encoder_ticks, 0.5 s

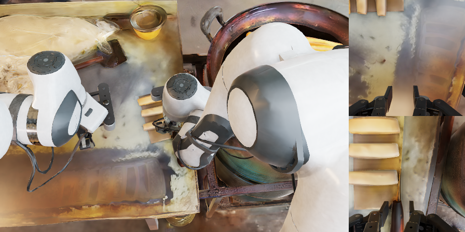R joints 9 24 12 -141 -44 172 45, 439 -24 38, 16 4 -99, 30 -95 1, 38. L joints 5 -15 -11 -165 -4 150 70, 346 219 149, 0 0 -100, -95 -31 0, 38. Camera -3 -42 970, 47 3 -88, 6 -100 0
2151,2318,2184,438,1547,4001,2556,38,2106,1876,1919,169,1999,3757,2842,38

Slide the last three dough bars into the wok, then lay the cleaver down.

2174,2362,2157,465,1527,4029,2572,38,2106,1876,1919,169,1999,3756,2840,37
